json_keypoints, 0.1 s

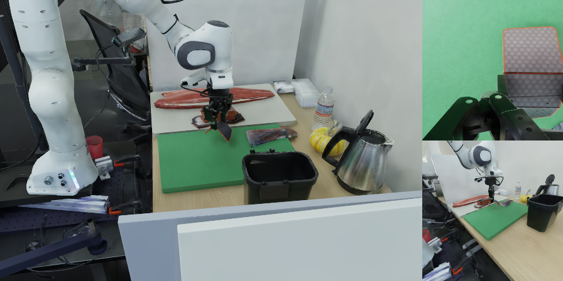R 493 41 110, 0 -1 -100, 74 68 0, 51. Camera 285 -944 741, 15 81 -57, 98 -18 0
{"arm": {"points": [492.6, 41.8, 229.6, 466.9, 16.8, 109.7, 519.4, 65.1, 109.6]}}

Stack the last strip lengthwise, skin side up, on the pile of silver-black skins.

{"arm": {"points": [501.1, 72.8, 237.5, 491.4, 60.5, 117.6, 510.6, 84.7, 117.5]}}
